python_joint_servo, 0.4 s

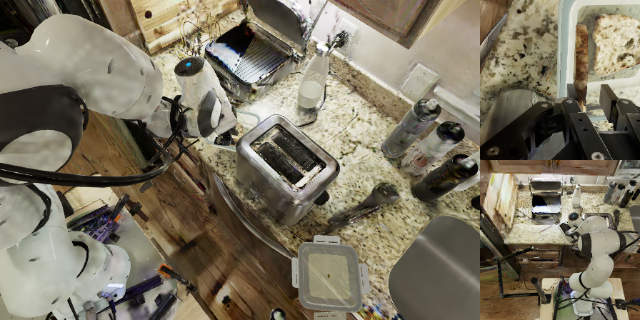R joints -16 9 19 -141 -37 162 97, 525 45 88, 24 -12 -96, 85 51 15, 29. Camera 196 -345 872, 32 35 -88, 73 -68 0
arm.servo_j([-0.275, 0.164, 0.337, -2.465, -0.648, 2.821, 1.701])
arm.gripper.move(0.029)

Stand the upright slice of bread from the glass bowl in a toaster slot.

arm.servo_j([-0.257, 0.168, 0.322, -2.457, -0.643, 2.810, 1.697])
arm.gripper.move(0.011)
